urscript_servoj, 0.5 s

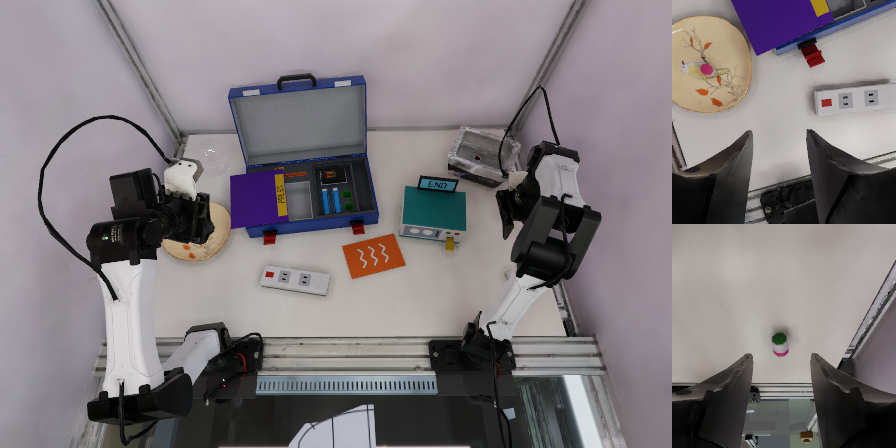R joints -23 110 89 -70 1 -26, 291 -447 97, -2 -1 -100, 5 -100 1, 44. L joints 7 57 79 -70 15 17, 216 305 288, 68 -18 -71, -26 -97 -1, 40. Camera -179 -3 962, 50 3 -86, 0 -100 -3
servoj([-0.3966, 1.9207, 1.5602, -1.2302, 0.0238, -0.4456]) # right
rq_move(122) # right
servoj([0.1240, 0.9965, 1.3831, -1.2266, 0.2588, 0.3040]) # left
rq_move(133) # left

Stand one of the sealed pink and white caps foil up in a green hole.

servoj([-0.4134, 1.9686, 1.4433, -1.2976, 0.1242, -0.4545]) # right
rq_move(120) # right
rq_move(135) # left
